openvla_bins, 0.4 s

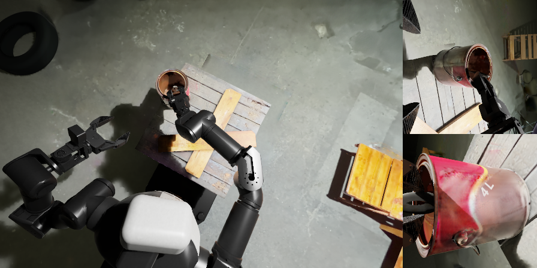R -136 -229 902, -28 -63 72, -93 36 -5, 33. L -343 -45 771, 53 -54 65, 76 65 -8, 92. Camera 1060, 0 -14 -99

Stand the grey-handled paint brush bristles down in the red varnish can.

127 127 130 128 129 128 129 128 128 128 128 128 128 255
